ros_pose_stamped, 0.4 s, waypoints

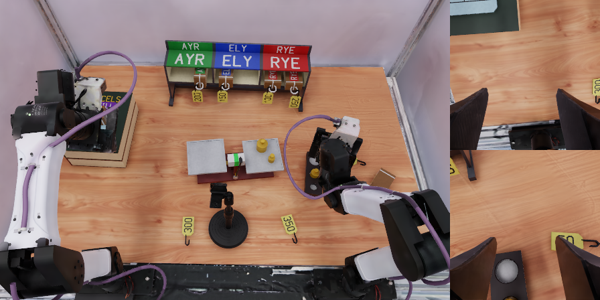R 366 -279 98, 91 -28 -31, -30 -95 0, 67. L 268 329 247, 51 -5 -86, -12 -99 -1, 74. Camera -164 16 965, 50 1 -86, 2 -100 0
right_pose: {position: {x: 0.3661, y: -0.2790, z: 0.0980}, orientation: {x: 0.801, y: -0.122, z: 0.579, w: 0.088}}
right_gripper: {position: 0.0667}
left_pose: {position: {x: 0.2677, y: 0.3293, z: 0.2474}, orientation: {x: 0.963, y: -0.057, z: 0.264, w: 0.013}}
left_gripper: {position: 0.0737}

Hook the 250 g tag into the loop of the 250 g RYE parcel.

right_pose: {position: {x: 0.2596, y: -0.3914, z: 0.0766}, orientation: {x: 0.825, y: -0.256, z: 0.480, w: 0.151}}
right_gripper: {position: 0.0676}
left_pose: {position: {x: 0.2675, y: 0.3292, z: 0.2473}, orientation: {x: 0.963, y: -0.057, z: 0.263, w: 0.012}}
left_gripper: {position: 0.0736}
